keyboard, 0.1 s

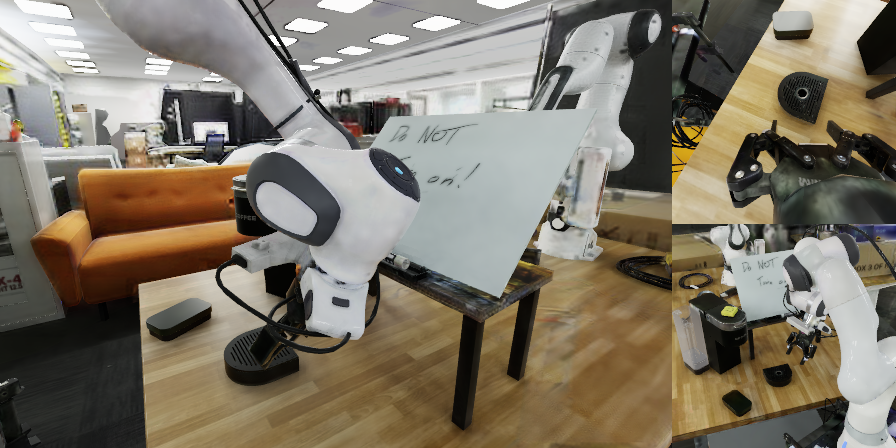R -83 330 448, -42 84 33, 60 -2 80, 88. Camera 405, 0 28 96, 100 0 0

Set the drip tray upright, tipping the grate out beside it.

> d2 f1 w1
